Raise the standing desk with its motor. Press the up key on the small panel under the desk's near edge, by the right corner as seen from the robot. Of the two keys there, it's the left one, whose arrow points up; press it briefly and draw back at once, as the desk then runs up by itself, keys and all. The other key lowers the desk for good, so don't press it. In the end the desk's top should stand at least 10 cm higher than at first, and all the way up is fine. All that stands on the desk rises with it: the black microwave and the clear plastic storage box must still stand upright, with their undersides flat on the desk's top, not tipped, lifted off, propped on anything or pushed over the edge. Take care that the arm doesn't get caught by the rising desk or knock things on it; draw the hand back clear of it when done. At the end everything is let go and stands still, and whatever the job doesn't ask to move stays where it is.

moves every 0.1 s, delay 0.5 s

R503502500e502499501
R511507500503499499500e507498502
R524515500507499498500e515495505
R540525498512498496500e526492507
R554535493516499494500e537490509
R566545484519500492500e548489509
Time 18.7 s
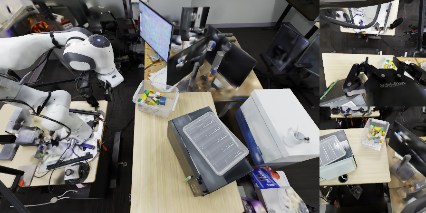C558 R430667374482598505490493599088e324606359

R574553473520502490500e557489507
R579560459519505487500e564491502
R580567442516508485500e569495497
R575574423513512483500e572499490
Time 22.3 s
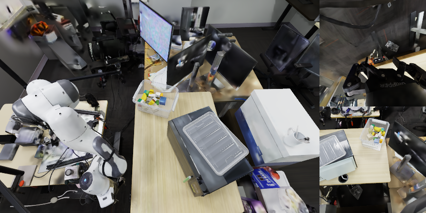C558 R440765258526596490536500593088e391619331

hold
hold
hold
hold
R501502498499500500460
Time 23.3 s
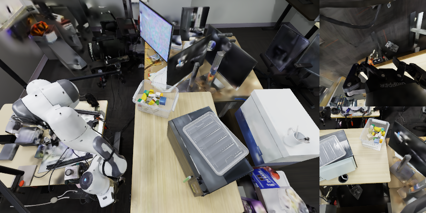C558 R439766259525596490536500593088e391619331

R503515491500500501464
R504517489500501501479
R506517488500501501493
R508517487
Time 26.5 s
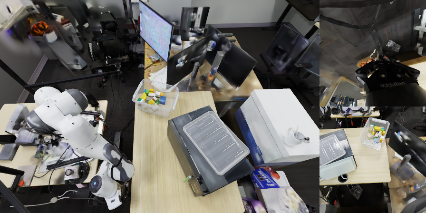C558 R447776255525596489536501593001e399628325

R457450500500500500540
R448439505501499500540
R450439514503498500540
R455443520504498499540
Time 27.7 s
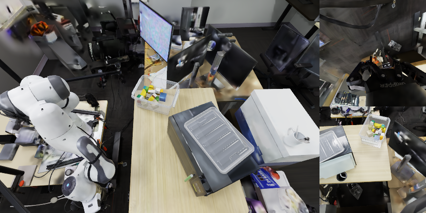C558 R429754250527595486537503593069e383613333

R499494505
R499495502
R499497501
hold
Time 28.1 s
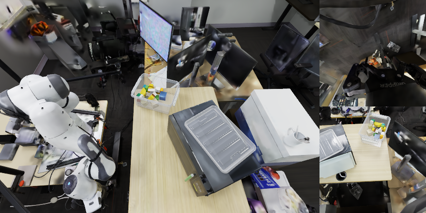C558 R428755253525596488536502593088e382613334

hold
R501502498
R501502498
R501502498
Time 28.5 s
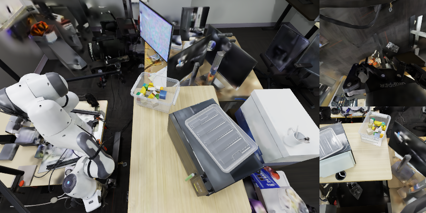C558 R428754255525596490536501593088e381612335

R501502498
R501502498
R501502498
R501502498
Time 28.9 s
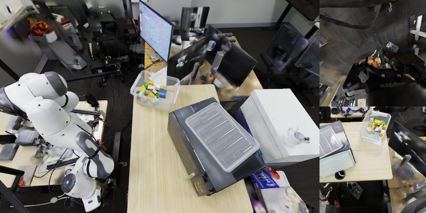C558 R427754255525596490536501593088e380611336

R501502498
R501502498
R501502498
R501502498
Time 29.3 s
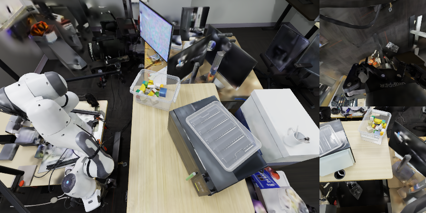C558 R427754255525596490536501593088e380611336

R501502498
R501501498
R501501498
R501500498
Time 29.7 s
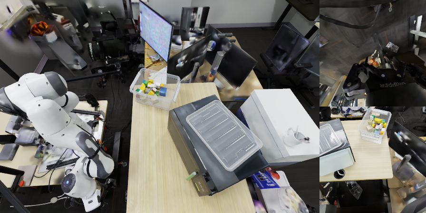C558 R427754255525596490536501593088e380611336

R501500498
hold
hold
hold
hold
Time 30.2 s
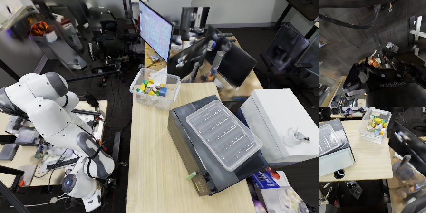C558 R427754255525596490536501593088e381611335

hold
hold
hold
hold
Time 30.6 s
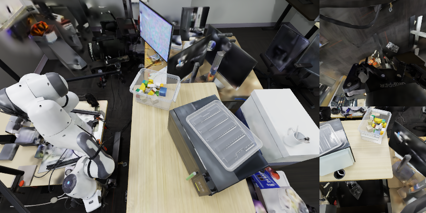C558 R428754254525596490536501593088e381612335

hold
hold
hold
hold
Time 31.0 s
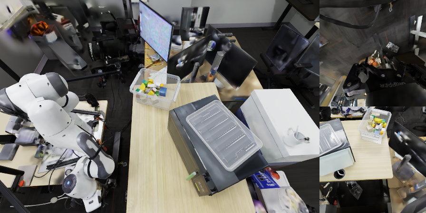C558 R428754254525596490536501593088e381612335

hold
hold
hold
hold
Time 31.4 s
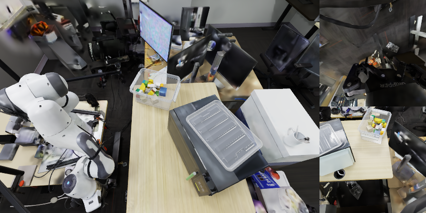C558 R428754254525596490536501593088e381612335

done
